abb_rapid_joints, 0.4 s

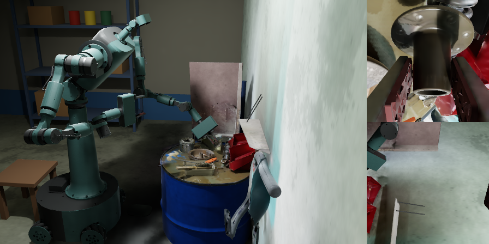R joints 131 -49 21 119 -114 -20 -146, 198 -109 405, 56 83 0, -2 1 100, 85. L joints -142 -107 105 -69 6 36 -103, 574 192 91, 63 -33 -71, 76 9 64, 23. Camera 580 -1714 910, -10 93 -34, 99 10 0
T_ROB_R: MoveAbsJ [131.5,-48.5,21.2,119.5,-113.8,-19.8,-145.6], vmax, fine, tool0;
T_ROB_R: g_MoveTo 85.4;
T_ROB_L: MoveAbsJ [-142.4,-107.3,104.5,-68.6,5.7,35.6,-102.8], vmax, fine, tool0;
T_ROB_L: g_MoveTo 22.5;

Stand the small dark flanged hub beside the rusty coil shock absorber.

T_ROB_R: g_MoveTo 86.0;
T_ROB_L: MoveAbsJ [-146.1,-107.4,102.2,-64.5,2.6,38.1,-123.7], vmax, fine, tool0;
T_ROB_L: g_MoveTo 0.0;
